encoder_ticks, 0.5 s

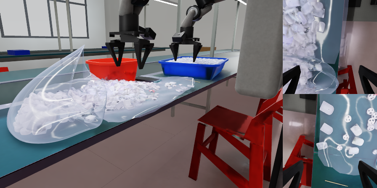R joints -54 74 -76 -138 -12 47 -60, 311 -178 133, 0 2 -100, 99 15 0, 82. L joints -55 74 -75 -142 -7 59 -58, 299 190 145, 0 2 -100, -100 -2 0, 89. Camera -100 601 213, 62 -73 -27, -76 -65 0
1429,2887,1188,474,1917,2579,1360,82,1427,2893,1196,430,1971,2720,1389,89

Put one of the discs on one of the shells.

1438,2754,1207,730,1773,1991,1281,44,1427,2893,1196,430,1971,2720,1389,89
